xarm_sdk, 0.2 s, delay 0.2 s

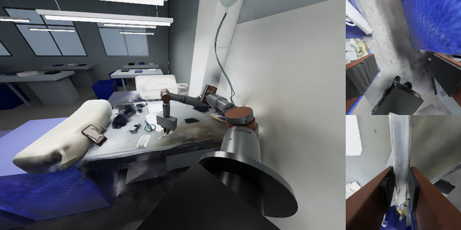R 535 -401 63, 1 1 -100, -95 -30 -1, 17. L 575 451 -24, 27 0 -96, 61 -78 17, 72. Base. Head -46 34. Camera 127 -52 593, 58 -58 -57, -71 -71 1
right.set_servo_cartesian([534.9, -401.2, 63.4, -179.4, 0.3, -72.7])
right.set_gripper_position(200)
left.set_servo_cartesian([575.5, 450.5, -23.6, 170.1, -11.9, 40.1])
left.set_gripper_position(850)
base.move(0.0, 0.0, 0.0)
head.move(-45.7, 34.4)

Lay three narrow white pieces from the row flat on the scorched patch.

right.set_servo_cartesian([501.2, -509.4, 63.4, -179.2, 0.4, -88.9])
right.set_gripper_position(127)
left.set_servo_cartesian([575.4, 450.5, -23.8, 170.1, -11.9, 40.1])
